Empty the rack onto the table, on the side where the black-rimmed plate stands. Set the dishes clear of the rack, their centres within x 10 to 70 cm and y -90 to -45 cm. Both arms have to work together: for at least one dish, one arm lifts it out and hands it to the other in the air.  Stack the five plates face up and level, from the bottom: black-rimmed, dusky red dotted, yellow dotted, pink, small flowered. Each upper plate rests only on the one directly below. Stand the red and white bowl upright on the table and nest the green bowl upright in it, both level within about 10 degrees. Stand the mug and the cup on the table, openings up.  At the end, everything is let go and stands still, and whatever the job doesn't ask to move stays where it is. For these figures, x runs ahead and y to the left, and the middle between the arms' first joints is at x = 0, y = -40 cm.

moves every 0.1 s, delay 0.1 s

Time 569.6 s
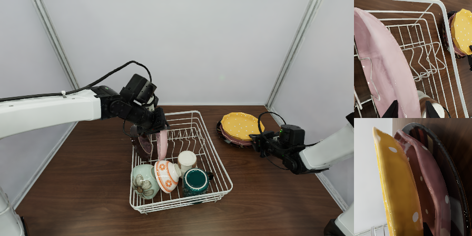C539 R580633383470543585517590460017 L487602364550576541586450489030

R500507496
R500507497
R500507497
R500506497
R500506497
R500506497
R500506497
R500506497
R500506497
R500506497
R501506497
R501504497497500500490
R501501498497500499490
R500498498496500499490
R499496498495500499490
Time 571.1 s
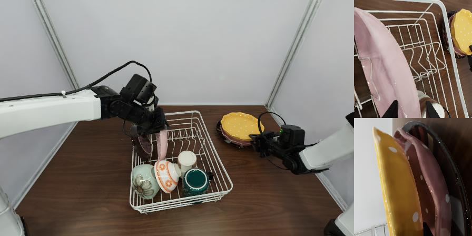C539 R580633383469543585517590460017 L487602364550576541586450489030

R500493499495500499490
R502492501495501498490
R503492504496501497490
R503492506496502496490
R504493507496502496490
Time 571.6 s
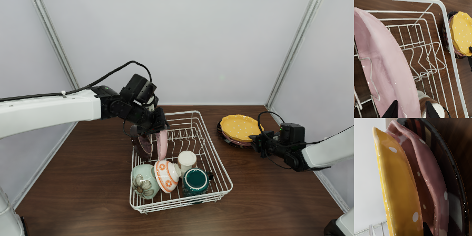C539 R580633381468549581517587454017 L487602364550576541586450489030

R504493508495502495490
R504493508497502495490
R504493507499502495490
R504493507500501495490
R504492507501501495490
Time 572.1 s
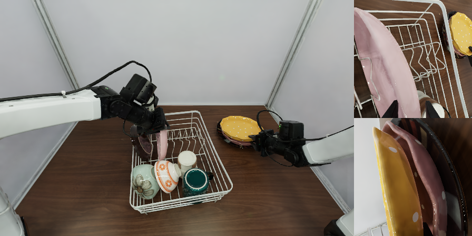C539 R580633381468553579516585450017 L487602364550576541586450489030

R504491508501501495490
R504492507501501495490
R504494506501501495490
R504493506502501495490
R504493506502501495490
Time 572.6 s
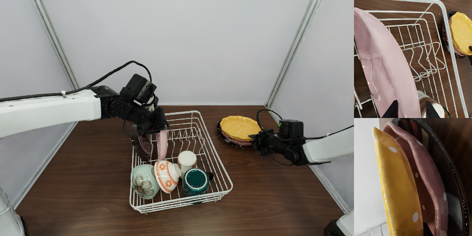C539 R580633382468553578517584449017 L487602364550576541586450489030

R504493506502501495490 L500500500500500500471
R504493506502501495490 L500500500500500500471
R503495504502501496490 L500500500500500500484
R502496504502501497490 L499503501500500500492
R502496503502502499490 L500503501500500500492
